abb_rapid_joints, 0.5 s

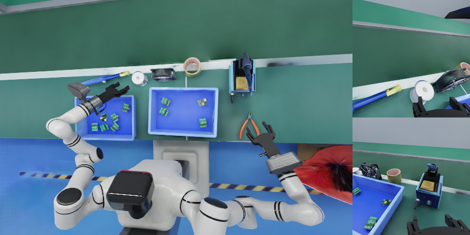R joints -18 102 -20 -99 -93 -109 119, 230 -427 181, 75 29 -60, 36 -93 0, 62. L joints -25 -114 57 106 132 99 -170, 430 192 156, 56 -46 -69, -34 -89 31, 62. Camera 294 -203 933, -2 16 -99, -1 -99 -16
T_ROB_R: MoveAbsJ [-18.3,101.7,-20.5,-98.8,-93.3,-109.3,119.2], vmax, fine, tool0;
T_ROB_R: g_MoveTo 62.0;
T_ROB_L: MoveAbsJ [-24.8,-113.7,56.6,105.8,132.4,98.8,-169.9], vmax, fine, tool0;
T_ROB_L: g_MoveTo 62.0;

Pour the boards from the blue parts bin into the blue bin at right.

T_ROB_L: MoveAbsJ [-44.5,-111.7,74.1,92.2,133.1,109.0,-199.8], vmax, fine, tool0;
